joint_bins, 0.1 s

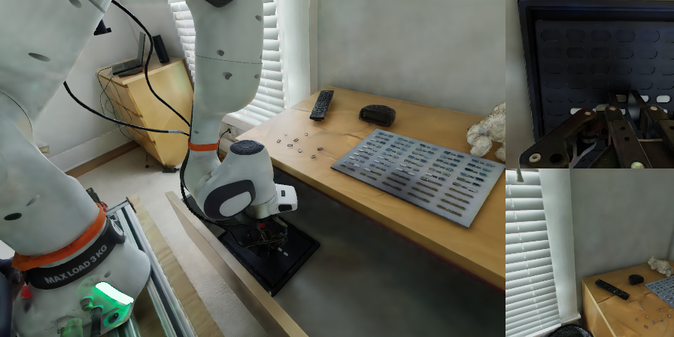R joints -4 52 -1 -148 0 201 -11, 339 -34 -203, 2 -1 -100, -10 99 -1, 17. Camera 121 -403 407, 40 69 -60, 79 -60 -16

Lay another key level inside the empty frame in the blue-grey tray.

128 128 128 128 128 128 128 50
